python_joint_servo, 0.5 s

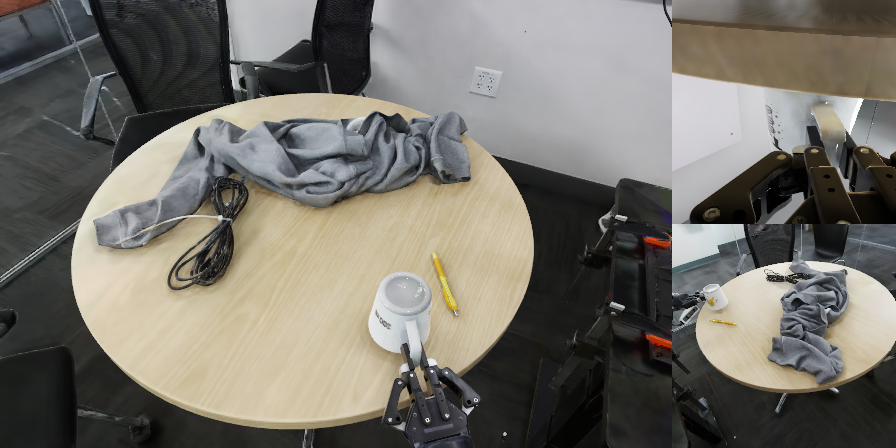R joints 95 89 -37 -85 -34 94 145, 446 276 55, 61 -77 19, 79 62 -1, 16. Camera 410 588 604, 31 -63 -71, -90 -44 0
arm.servo_j([1.656, 1.554, -0.646, -1.484, -0.601, 1.648, 2.523])
arm.gripper.move(0.016)

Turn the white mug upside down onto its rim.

arm.servo_j([1.613, 1.576, -0.608, -1.430, -0.633, 1.622, 2.553])
arm.gripper.move(0.000)
